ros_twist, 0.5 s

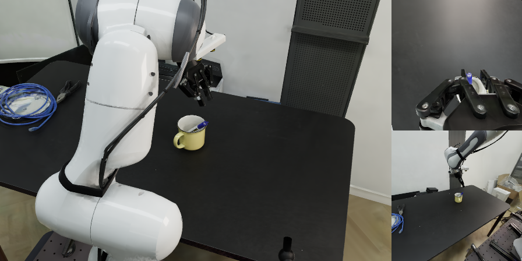R 610 11 196, -14 -45 -88, -93 36 -3, 33. Camera -364 -272 922, 73 24 -64, 31 -95 0

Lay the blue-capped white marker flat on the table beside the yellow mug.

twist: {linear: {x: 0.008, y: 0.059, z: -0.047}, angular: {x: 0.00, y: 0.03, z: 0.05}}
gripper: {position: 0.088}
